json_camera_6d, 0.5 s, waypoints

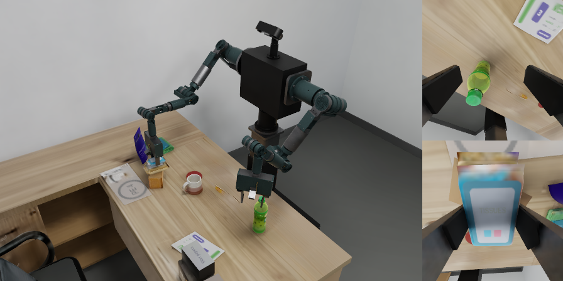R -305 109 2043, 1 83 56, -49 -49 72, 51. L 180 270 1637, -4 83 56, -96 -19 20, 80. Camera 1383, 0 -83 -56
{"right": {"position": [-0.305, 0.109, 2.043], "rotation": [-0.871, 0.283, -0.402, -0.492, -0.489, 0.721], "gripper": 0.051}, "left": {"position": [0.180, 0.270, 1.637], "rotation": [-0.271, 0.532, -0.802, -0.962, -0.188, 0.200], "gripper": 0.080}}

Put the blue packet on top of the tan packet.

{"right": {"position": [-0.307, 0.120, 2.044], "rotation": [-0.870, 0.286, -0.401, -0.493, -0.486, 0.722], "gripper": 0.040}, "left": {"position": [0.180, 0.270, 1.637], "rotation": [-0.271, 0.533, -0.802, -0.962, -0.187, 0.201], "gripper": 0.080}}
